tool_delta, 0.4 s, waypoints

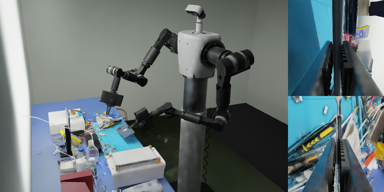R -245 776 1798, -27 91 -30, -93 -33 -17, 5. L -84 817 1656, -85 37 -38, -36 -93 -8, 8. Camera 878, 0 34 94, 100 0 0

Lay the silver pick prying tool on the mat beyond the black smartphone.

R564491514497502490495 L499475510502500493492
